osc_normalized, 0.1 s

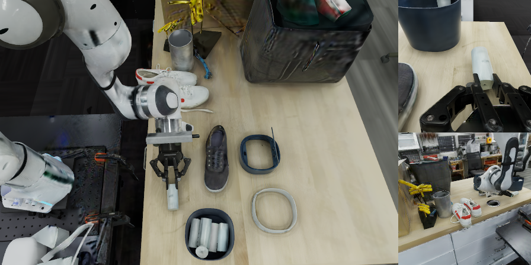R 399 -30 24, 0 -88 -47, -100 0 0, 25. Camera 481 -261 845, 2 46 -89, 100 -6 -1

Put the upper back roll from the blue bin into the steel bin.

[0.003, 0.052, 0.132, 0.105, -0.014, -0.105, 1.00]
